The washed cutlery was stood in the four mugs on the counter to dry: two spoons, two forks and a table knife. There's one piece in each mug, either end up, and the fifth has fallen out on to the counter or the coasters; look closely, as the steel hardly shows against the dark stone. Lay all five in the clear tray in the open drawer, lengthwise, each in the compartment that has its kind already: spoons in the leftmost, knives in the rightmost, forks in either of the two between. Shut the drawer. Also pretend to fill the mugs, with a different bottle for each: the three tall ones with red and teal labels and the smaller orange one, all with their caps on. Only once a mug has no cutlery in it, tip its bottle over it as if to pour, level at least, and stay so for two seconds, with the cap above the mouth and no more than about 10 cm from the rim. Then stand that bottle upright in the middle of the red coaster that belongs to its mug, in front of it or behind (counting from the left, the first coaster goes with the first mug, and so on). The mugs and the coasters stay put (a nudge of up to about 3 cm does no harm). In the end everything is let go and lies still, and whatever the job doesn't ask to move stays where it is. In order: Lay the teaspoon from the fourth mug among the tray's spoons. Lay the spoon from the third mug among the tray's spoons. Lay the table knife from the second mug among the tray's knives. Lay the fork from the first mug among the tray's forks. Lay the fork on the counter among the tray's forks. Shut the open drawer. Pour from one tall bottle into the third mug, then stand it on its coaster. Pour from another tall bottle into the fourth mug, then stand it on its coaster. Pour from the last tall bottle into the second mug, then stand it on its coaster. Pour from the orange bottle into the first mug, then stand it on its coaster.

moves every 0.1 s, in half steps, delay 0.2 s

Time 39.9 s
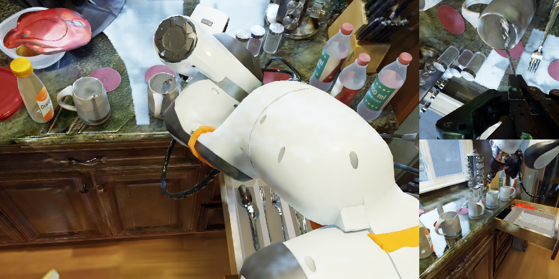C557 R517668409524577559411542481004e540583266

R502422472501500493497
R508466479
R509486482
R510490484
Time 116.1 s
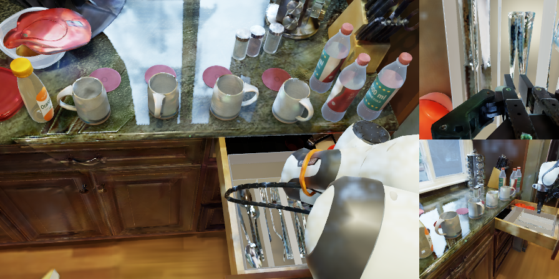C557 R591732344503600495400502490014e556584271

R549458426505498506494
R550460428507498506495
R547462431507498506500
R546466429508500507500
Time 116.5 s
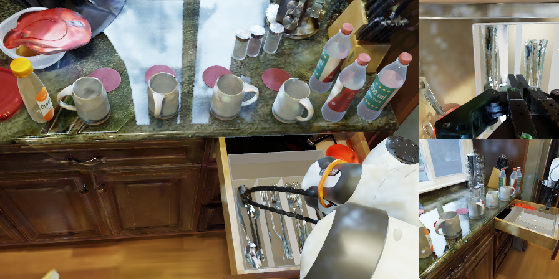C557 R600726333502600497400502491004e552582262

R548468429510500506500
R549472430510500506500
R549480430510498506490
R549488430510498506498
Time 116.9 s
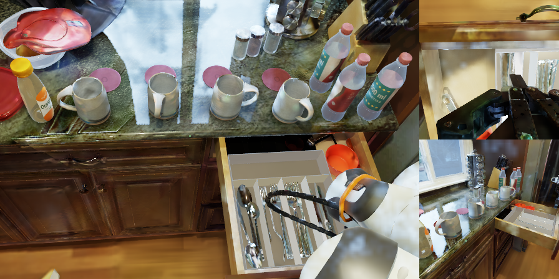C557 R610722322502600500400502493003e549582254

R549494430507498506498
R549512435507498506500
R548526438506498504500
R545536446506498504500
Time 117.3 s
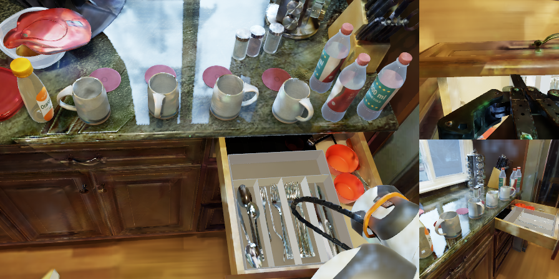C557 R618721311501600503400501494001e548582249

R537534465
R530542479
R524546491
R520550495
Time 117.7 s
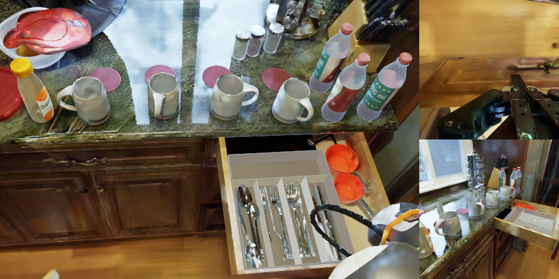C557 R623723302500600505400500494001e550582249

R517548499
R516542501
R515536504
R515532504
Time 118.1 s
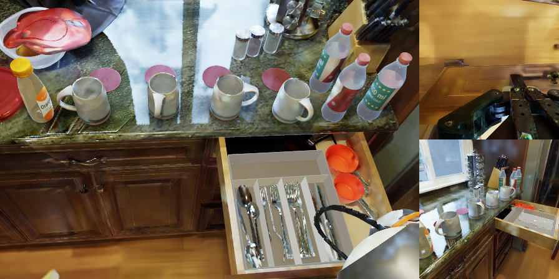C557 R625729300500600505400500494001e555582253

R517528503
R517528503
R519526502
R518520505
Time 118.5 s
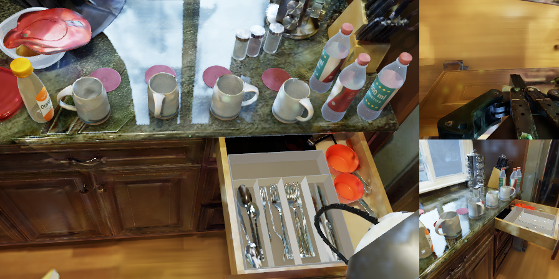C557 R625733299499600506400499494001e559582256

R516514506
R517510508
R518506509
R518506509
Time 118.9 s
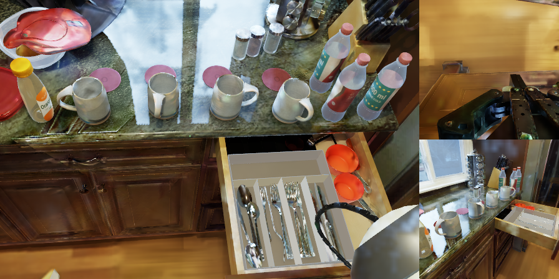C557 R625735298499600505400499494001e560583258

R518506509
R514506507
R511506504
R505504502
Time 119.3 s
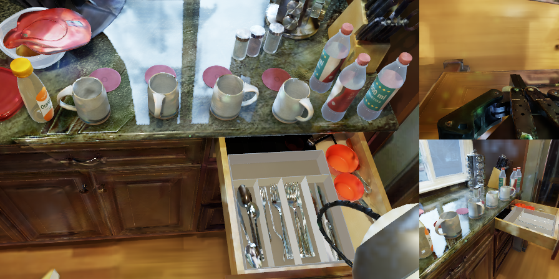C557 R626735299499600506400500494001e561583259

hold
hold
hold
hold
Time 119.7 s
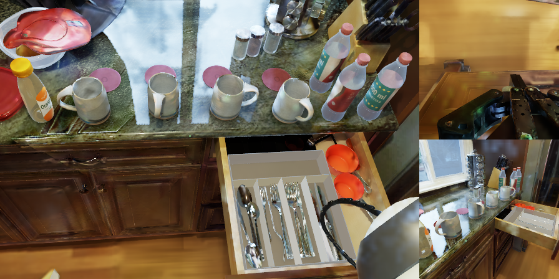C557 R627736300499600506400500493001e563583261

hold
R498498510
R497498521504500500500
R495498531506500499500
R495498536507498501500
R496500537507498501500
R497502537507498501500
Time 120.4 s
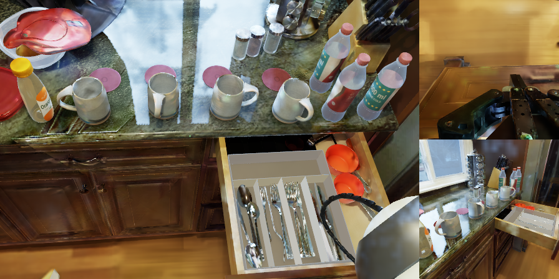C557 R627736302499600508400500493001e563583261

R499504540507498501500
R498504543507498501500
R496504557509498500500
R495502573511498499500
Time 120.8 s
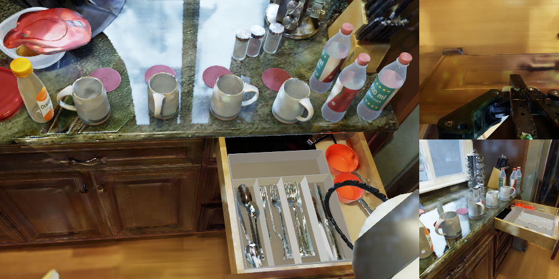C557 R626736307499599513400499493001e563584263

R494502594515498499500
R491502608518498500500
R493502598516496501500
R492508601514496502500
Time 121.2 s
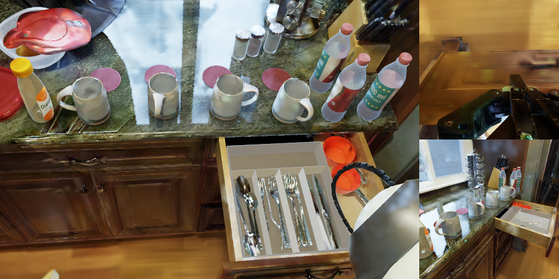C557 R625736315498598520400500493001e563584266

R492516601514496502500
R492522604516498501500
R492534605514498502500
R493542607514496502500
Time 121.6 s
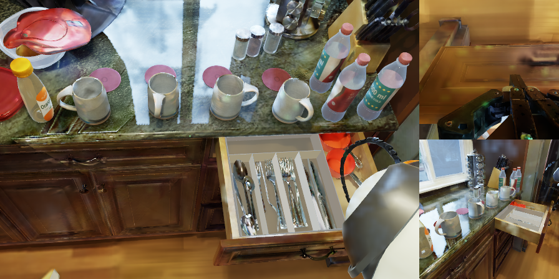C557 R624736329498596528400500493001e565586273

R492548605512496503500
R494554605512496503500
R494558605512498503500
R494558605514498502500
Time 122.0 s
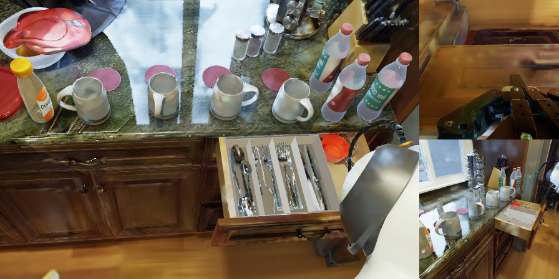C557 R623740340498594534400501492001e567589281

R495558606515498504500
R496556608515498504500
R498554607515498504500
R495552611515498504500
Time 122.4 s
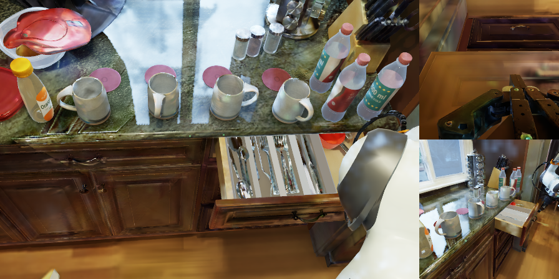C557 R621748354498591540400501492001e572597293

R494550613515498504500
R493546616515498504500
R492538619515498504500
R490530624515498504500
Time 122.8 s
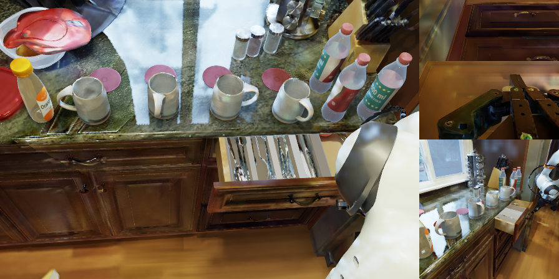C557 R620755366498589545400501492001e575604301

R487524623515498504500
R487516626513498505500
R487510623513498505500
R489506616512500506500
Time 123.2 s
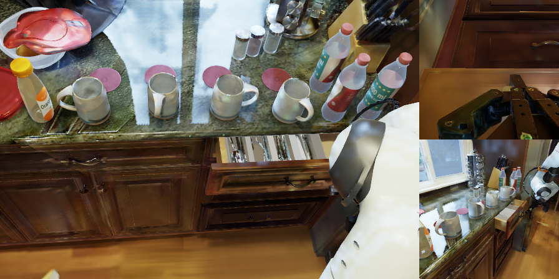C557 R619760380497587550400502491001e577611308

R490504587509500505500
R492504577507502506500
R493504565504502505500
R493504561503502505500
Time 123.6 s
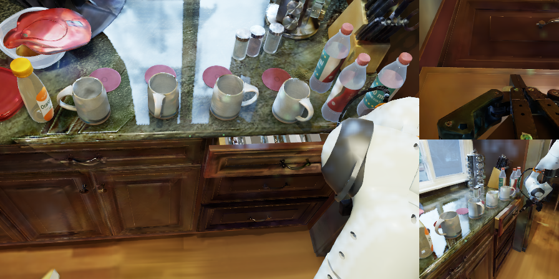C557 R618760394496584554401502489001e576616312

R493502556
R495502545
R495502540
R495502536
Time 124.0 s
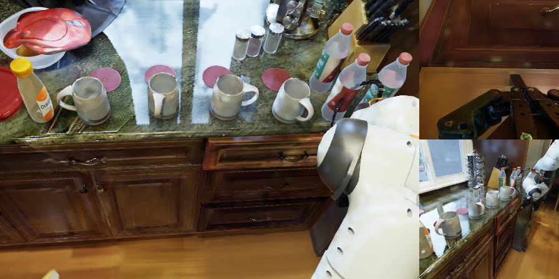C557 R617760400495583555401501489001e576618314

R497502535
R495502536
R496502537
R495502536
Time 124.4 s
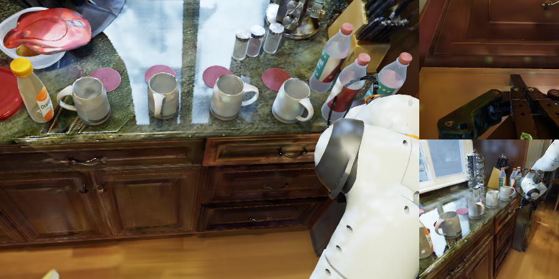C557 R617760403495583555401501489001e576620315

R497502530
R496502524
R496500524
R496498524
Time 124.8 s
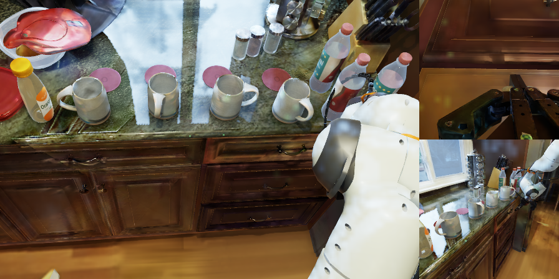C557 R617761405495584555401501489001e576621316

R496498524
R496498524
R496498524
R496498524
R496496524
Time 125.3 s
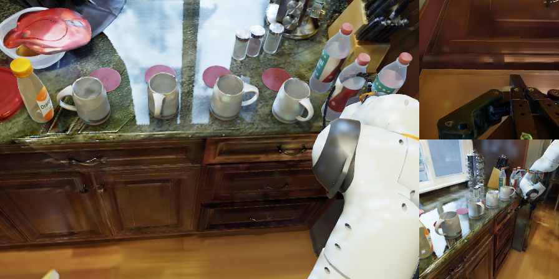C557 R617761405495584554401501490001e576621316

R498476490
R501456455
R496414436511502504535
R489378417518504505535
R478346420524504504540
R471372439520502506540
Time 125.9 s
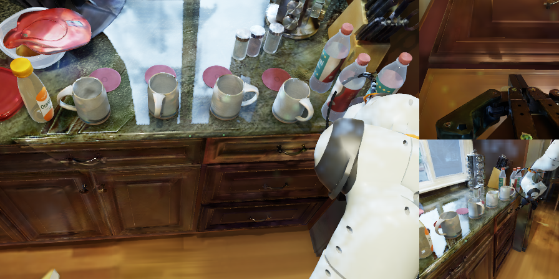C557 R618759403496584554400501491004e576619315

R463366445522500505539
R454362455525500506540
R452350459529502506540
R453336467531502505535
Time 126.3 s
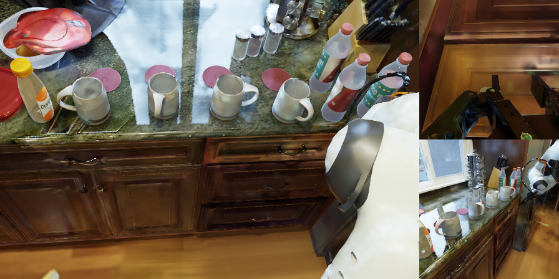C557 R618740396499578563400502495048e572604302

R454328473533502504525
R454328482533502504515
R455330488532502502506
R454336497530502503500
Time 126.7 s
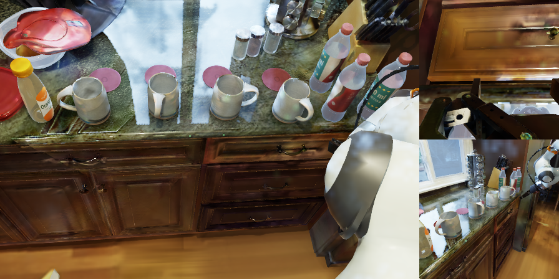C557 R614719395500569573400502498085e566593289

R454340506529504504500
R454348520522504505500
R454354529519502507500
R466402516509502505500
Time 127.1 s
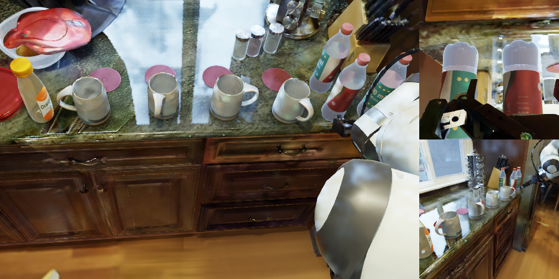C557 R610695398502558582400502500088e559586277

R478444504
R490480494
R496500491
R499504489
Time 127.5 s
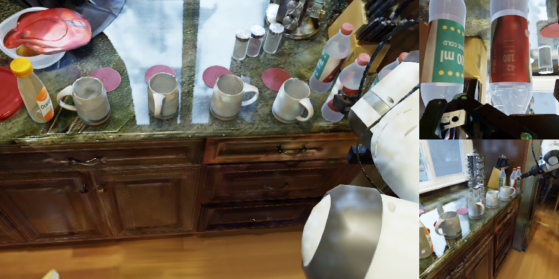C557 R605679402501552585400501501088e555584270

R498504490
R498504490
R496502491
R497500493
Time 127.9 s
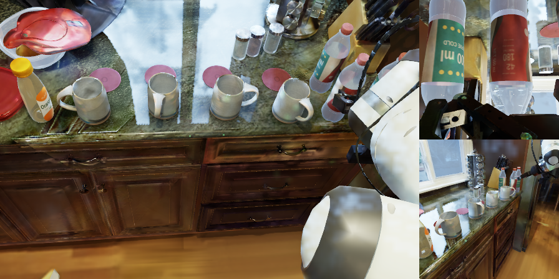C557 R605679402501553585400500502088e554584270

R497498495
R499496494
R500494496
R501494497
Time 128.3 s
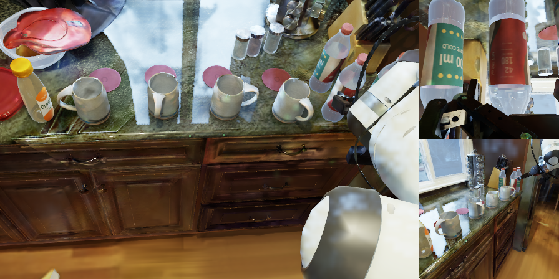C557 R605680401501553584400500501088e554584269

R499496498
hold
hold
hold
